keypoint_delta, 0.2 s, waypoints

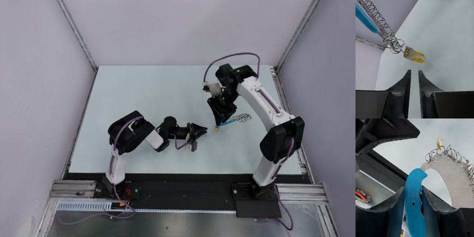R 167 743 425, -28 96 -6, 79 26 55, 27. L 114 854 436, 100 8 -1, -6 80 -60, 10. Camera 939, -2 86 51, 100 2 0

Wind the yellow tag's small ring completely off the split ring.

R510500506487491511447483472 L503487490502485527496493523
